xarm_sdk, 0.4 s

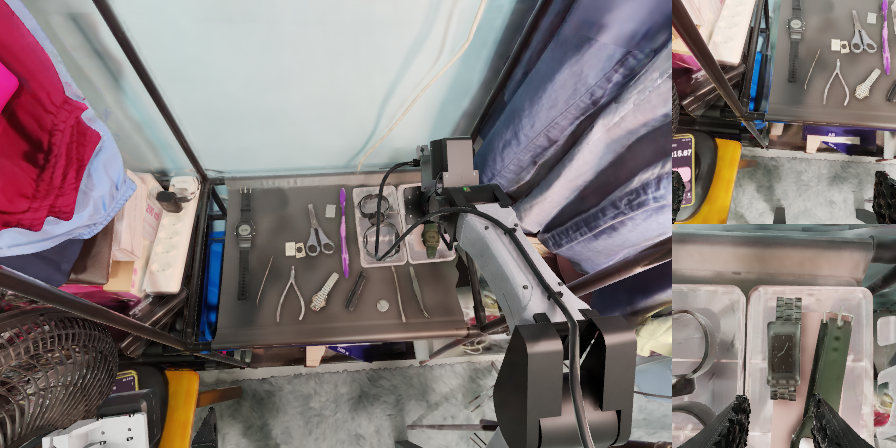R 483 -197 77, 48 0 -88, -1 -100 -1, 33. L 149 185 300, 69 0 -73, 0 -100 0, 94. Camera 152 8 754, 41 -5 -91, -11 -99 0
right.set_servo_cartesian([483.3, -197.3, 76.7, -179.4, -28.6, -1.1])
right.set_gripper_position(299)
left.set_servo_cartesian([148.8, 185.2, 299.9, -179.9, -43.5, 0.2])
left.set_gripper_position(850)

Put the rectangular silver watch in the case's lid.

right.set_servo_cartesian([414.2, -183.7, 152.2, -179.3, -27.4, -0.6])
right.set_gripper_position(293)
left.set_servo_cartesian([149.0, 185.4, 300.1, -179.9, -43.5, 0.2])
